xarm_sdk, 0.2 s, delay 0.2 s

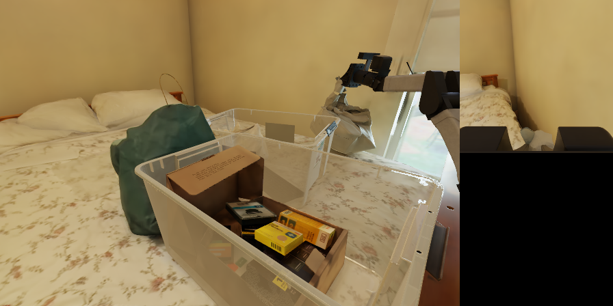R 578 -404 295, 92 -37 10, -37 -93 -3, 11. Camera 99 747 423, 68 -61 -41, -67 -74 0
arm.set_servo_cartesian([578.3, -403.8, 294.8, -15.2, -84.0, 173.3])
arm.set_gripper_position(127)

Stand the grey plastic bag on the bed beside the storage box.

arm.set_servo_cartesian([595.8, -408.4, 271.2, -8.3, -84.0, 167.0])
arm.set_gripper_position(0)
